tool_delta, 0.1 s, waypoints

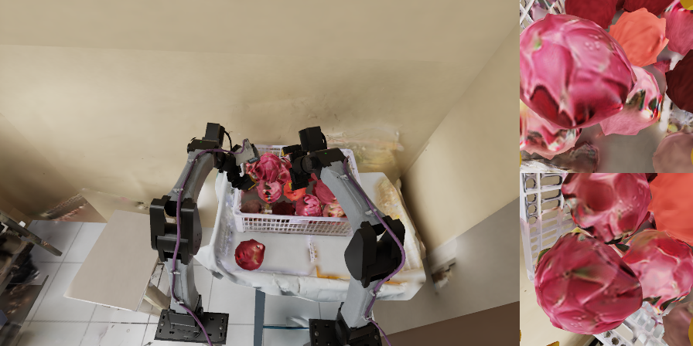R 116 665 550, -32 79 52, 23 60 -77, 92. L -20 677 551, 71 66 25, 25 9 -96, 93. Camera 885, 2 78 62, 100 -2 0

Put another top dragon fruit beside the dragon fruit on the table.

R504478524509491482501 L501485510519502497500
